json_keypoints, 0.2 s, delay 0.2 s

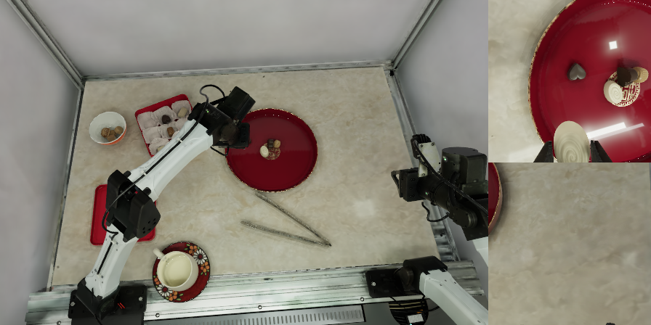R 245 -377 207, 62 6 -78, 9 -100 -1, 44. L 414 35 115, 29 -20 -94, -17 -97 15, 27. Camera -10 37 927, 40 -2 -92, -6 -100 0
{"right": {"points": [170.3, -384.7, 300.9, 242.0, -345.5, 207.4, 247.6, -409.0, 206.9]}, "left": {"points": [379.1, 58.8, 227.7, 410.2, 12.2, 119.1, 418.2, 57.5, 111.9]}}

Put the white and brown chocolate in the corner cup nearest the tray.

{"right": {"points": [170.3, -384.7, 300.8, 241.9, -345.5, 207.2, 247.6, -408.9, 206.7]}, "left": {"points": [421.0, 126.4, 248.5, 449.2, 70.5, 144.0, 449.6, 111.2, 131.0]}}
